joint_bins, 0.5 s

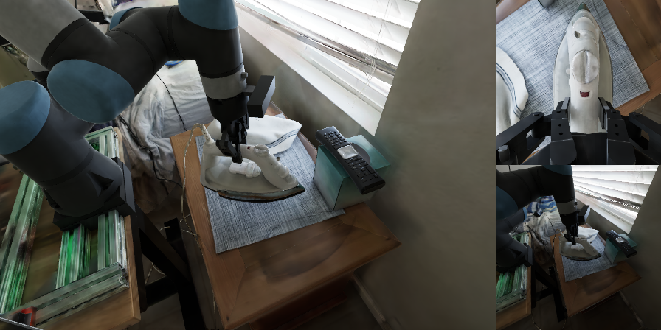R joints -216 -90 145 -145 -90 4, 339 -84 181, 0 0 -100, -64 -76 0, 32. Camera 248 -468 559, 18 65 -74, 91 -39 -13

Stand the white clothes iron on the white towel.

145 130 125 129 128 149 0
